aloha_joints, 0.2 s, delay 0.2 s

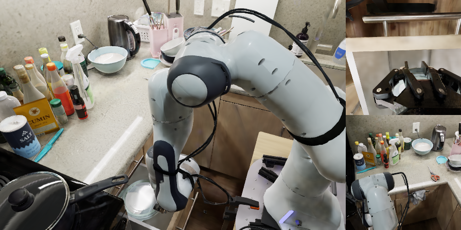R joints 9 55 1 -133 10 185 1, 394 54 -232, -8 -1 -100, -1 100 -1, 41. Camera 167 482 674, 32 -69 -65, -91 -42 0
[0.155, 0.955, 0.022, -2.325, 0.167, 3.221, 0.016, 0.46]

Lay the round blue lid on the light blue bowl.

[0.134, 1.118, 0.029, -2.161, 0.153, 3.287, 0.002, 0.02]
